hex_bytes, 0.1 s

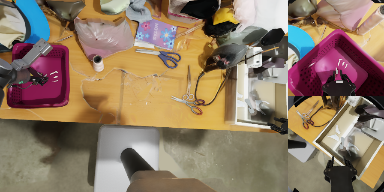R 816 717 -19, -22 91 36, 86 0 51, 39. L -265 833 181, 17 97 20, 77 -1 -64, 21. Camera 862, 22 97 13, 98 -22 0

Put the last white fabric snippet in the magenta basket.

80080080080080080072E84483174280E80D86EB2E
